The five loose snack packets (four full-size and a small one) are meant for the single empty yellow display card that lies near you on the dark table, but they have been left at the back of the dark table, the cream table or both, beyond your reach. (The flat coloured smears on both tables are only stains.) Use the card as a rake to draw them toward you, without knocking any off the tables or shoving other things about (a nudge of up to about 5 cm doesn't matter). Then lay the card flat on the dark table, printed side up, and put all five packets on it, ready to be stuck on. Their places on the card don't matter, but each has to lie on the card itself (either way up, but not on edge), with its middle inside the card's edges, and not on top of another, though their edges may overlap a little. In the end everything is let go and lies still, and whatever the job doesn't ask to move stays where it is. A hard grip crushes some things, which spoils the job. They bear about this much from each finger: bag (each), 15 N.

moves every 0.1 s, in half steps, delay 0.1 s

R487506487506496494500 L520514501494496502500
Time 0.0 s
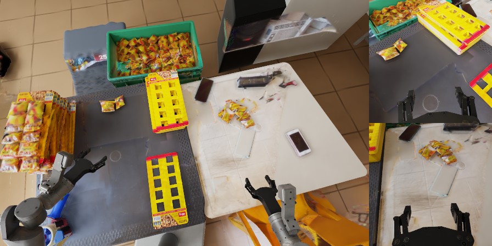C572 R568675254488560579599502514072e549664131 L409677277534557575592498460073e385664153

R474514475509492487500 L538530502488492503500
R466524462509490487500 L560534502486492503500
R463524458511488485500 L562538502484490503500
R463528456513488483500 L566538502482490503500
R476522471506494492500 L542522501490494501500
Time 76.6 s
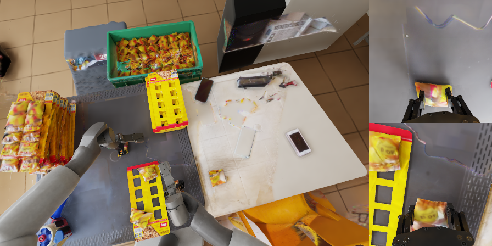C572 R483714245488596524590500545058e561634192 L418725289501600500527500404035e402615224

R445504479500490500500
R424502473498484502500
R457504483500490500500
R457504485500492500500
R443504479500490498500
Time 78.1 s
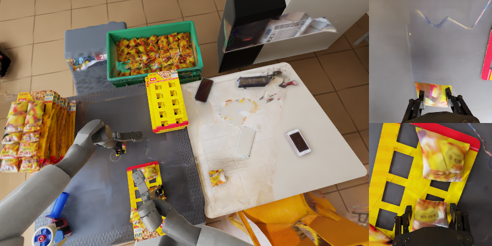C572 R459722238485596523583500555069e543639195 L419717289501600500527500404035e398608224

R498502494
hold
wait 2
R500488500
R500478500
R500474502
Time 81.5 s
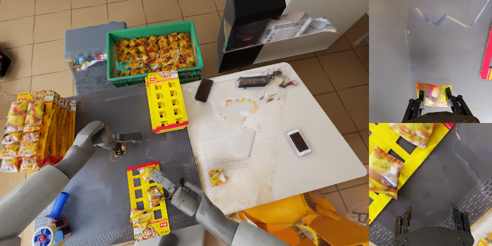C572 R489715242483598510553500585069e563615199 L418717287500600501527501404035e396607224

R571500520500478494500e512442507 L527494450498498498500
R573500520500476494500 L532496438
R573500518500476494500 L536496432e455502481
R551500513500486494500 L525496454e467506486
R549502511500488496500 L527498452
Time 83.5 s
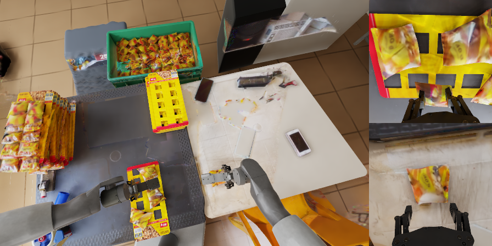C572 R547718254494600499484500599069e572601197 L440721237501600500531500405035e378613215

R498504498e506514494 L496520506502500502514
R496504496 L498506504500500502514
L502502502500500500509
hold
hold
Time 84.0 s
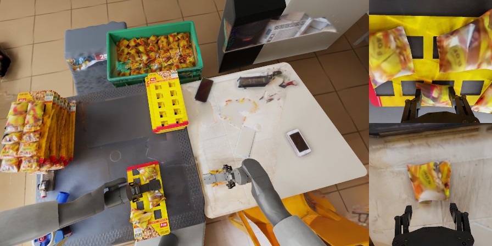C572 R548719254494600499484500599069e572603196 L440724237501600500531500405048e381612217

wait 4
L502478500
L500454500
L482440507502498496525
L465440512504496492525e457438479
L461448512504496494515e459438478
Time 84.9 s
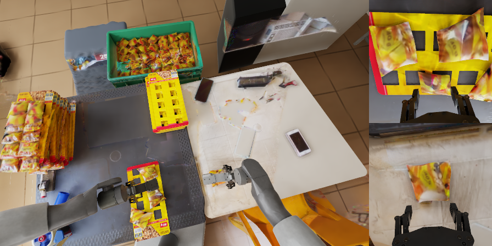C572 R548719254494600499484500599069e573603196 L438716237503600500532499405064e376607214

L451456513506496494500
L443462513505494490500
L437466512503492490500
L439466514503492490500
L439466514503492490500
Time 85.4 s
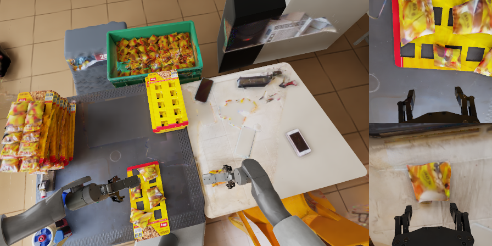C572 R548719254494600499484500599069e573603196 L424706241510599504536500407072e363597204

L441466514505492490500
L443466513505492490500
L451468511503494490500
L459474511504494492500
L465480510504494494500
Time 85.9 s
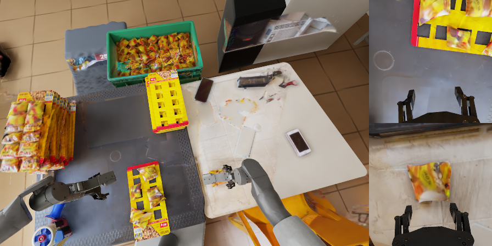C572 R548719254494600499484500599069e573603196 L410698244519598509541500409072e352594189

L474486508
L480488507502498496500
L482488507e489514477
L482490505500496498500e491514479
L488492503
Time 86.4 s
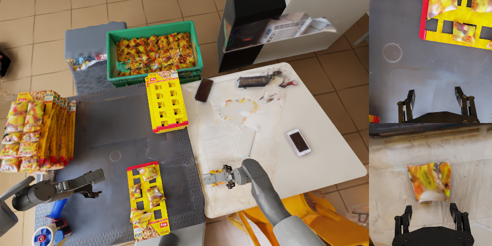C572 R548719254494600499484500599069e573603196 L404695246522597511543500410072e349595182

L488494501500498498500
L488494503
L488492505502498498500
L490492505
L494496502
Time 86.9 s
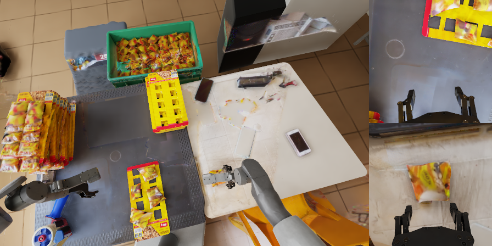C572 R548719254494600499484500599069e572603196 L401693246523597511545500411072e348596179

hold
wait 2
R500502502500498500495
R498506502500496500495
R496522502500498500505
R496536500498498500507
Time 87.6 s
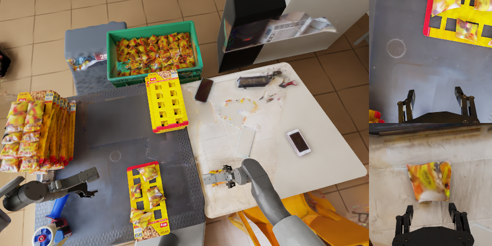C572 R548720254494600499483500598066e572604196 L401693247523597512545500411072e347596179

R498540498498498500505
R498534500
R484520497
R470506494
R462500494e500506498
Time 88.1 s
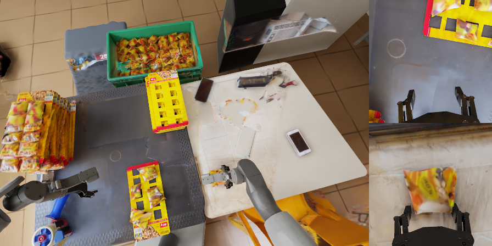C572 R547727254495600498482501598071e569609198 L401693247523597512545500411072e347596179

R462498496e500508498
R476500495500500502495
R492500496500500502495
R500500500500500500493
R500500500500500500493
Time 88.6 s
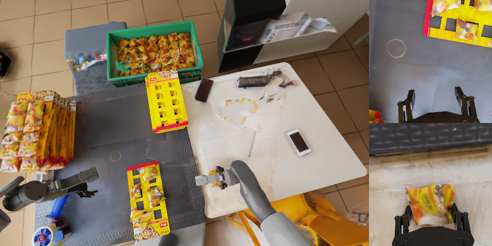C572 R541727253494600498482500598068e569610197 L401693247523597512545500411072e347596179

R498500500500500500493
R498500500500500500495
R500500500500500500506
R500482500
R498462500
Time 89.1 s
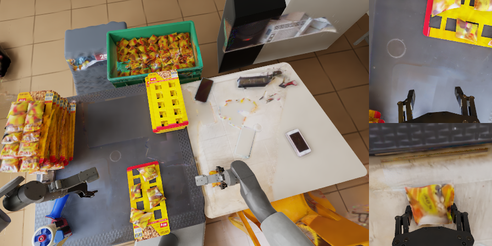C572 R541727253494600498482501598068e569609197 L401693247523597512545500411072e347596179

R500446506
R502442506
R502464506
R500486506
hold
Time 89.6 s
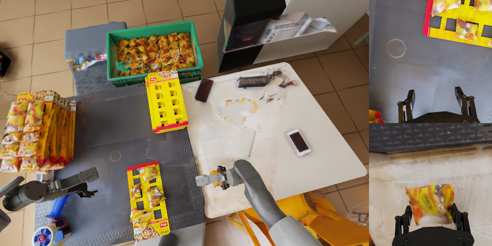C572 R541717253494600498482501598068e572603196 L401693247523597512545500411072e347596179

hold
R481496485500506500500
R460494470500512500500
R446494461500514502500
R443492459500514502500
R441492457500514502500
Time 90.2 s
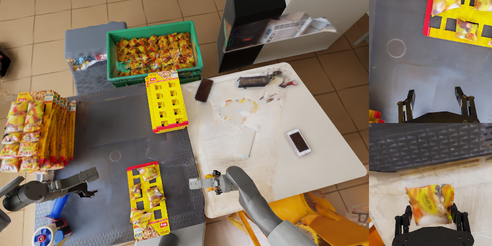C572 R533716247494600499491501600068e574603195 L401693247523597512545500411072e347596179

R462496474500508502500
R462498472500508500500
R454498463500516500500
R439498452500514502500e507530490
R464498470500508500500e505526490
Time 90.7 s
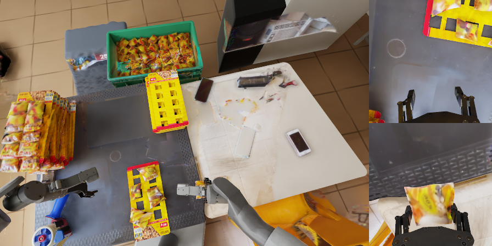C572 R521715238494600500504500600068e575604194 L401693247523597512545500411072e347596179

R458500466498510502500
R452500463500514500500
R439500452498514502500
R458500468498508502500
R458502468500508502500
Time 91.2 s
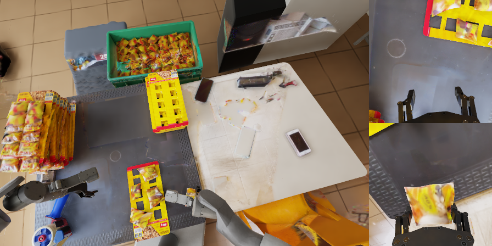C572 R510715229494600500515500599068e574612192 L401693247523597512545500411072e347596179

R448500463502514500500
R433502448498512502500
R456502467498506504500
R458502466498508502500
R452500463500514500500e470478534
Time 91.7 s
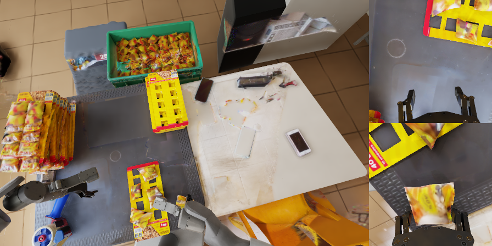C572 R499715221494600501523500597068e572621191 L401693247523597512545500411072e347596179

R441498457502514498500
R462498474502508498500
R460500470500506500500
R452500463500514500500e470526508
R437500452500514502500
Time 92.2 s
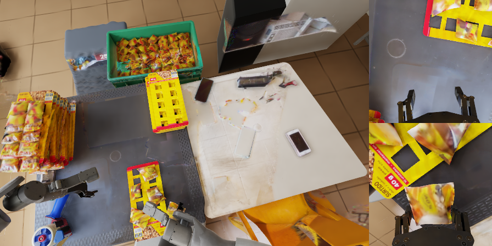C572 R488715212495600502537500593068e565621196 L401693247523597512545500411072e347596179

R460500470500506502500
R460502470500506502500
R450502465500512500500e450486533
R449502459498508500500e446476537
R469516480
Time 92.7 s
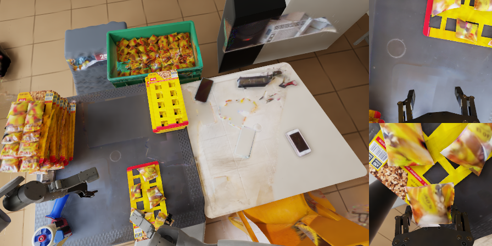C572 R475715202493600501547502588068e556625199 L401693247523597512545500411072e347596179

R473534482
R483540485
R494538492e480502507
R500522498500500500514e487490509
R502506504502500498505
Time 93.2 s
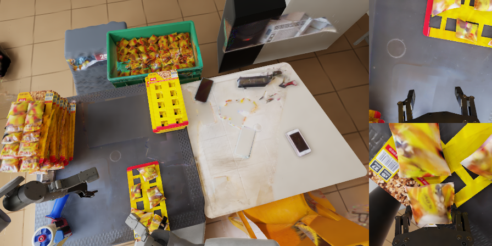C572 R470723199494600502547501588068e549626202 L401693247523597512545500411072e347596179

R500500504
hold
hold
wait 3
R500484502
R500468500
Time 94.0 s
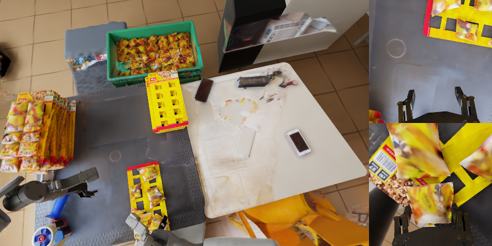C572 R470723199495600502547501588071e549625202 L401693247523597512545500411072e347596179

R508442498506498502500
R518428493510498503500
R529426484516500505500
R539430478522500505500e542444501
R534446474516498505500e530446504
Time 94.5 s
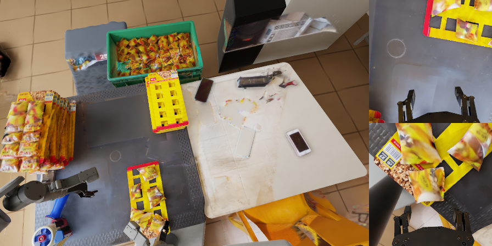C572 R474707197492599512548493588071e554618203 L401693247523597512545500411072e347596179

R529458482512498503500
R518478493508500502500
R506494496e500488502
Re496490504
hold
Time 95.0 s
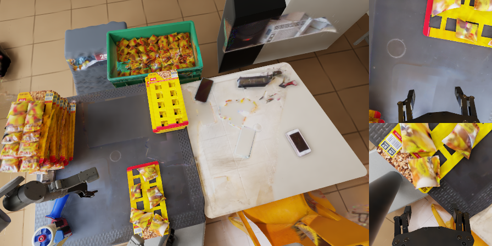C572 R479701194490598520547487587071e559610203 L401693247523597512545500411072e347596179

hold
hold
hold
hold
hold
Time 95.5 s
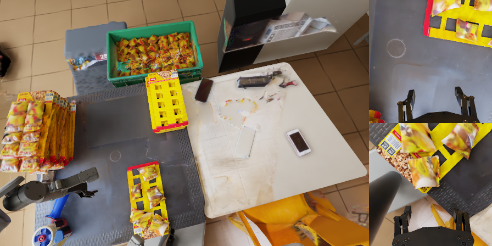C572 R479701194490598520547487587071e558610204 L401693247523597512545500411072e347596179

hold
hold
hold
hold
hold
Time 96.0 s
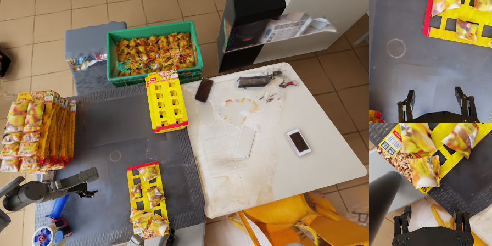C572 R479701194490598520547487587071e558610204 L401693247523597512545500411072e347596179

hold
hold
hold
hold
hold
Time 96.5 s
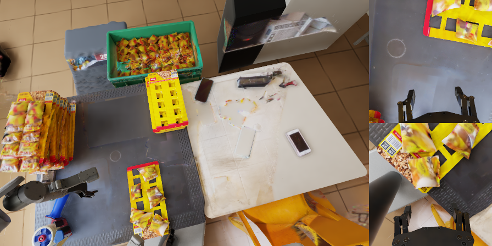C572 R479701194490598520547487587071e558610204 L401693247523597512545500411072e347596179

done
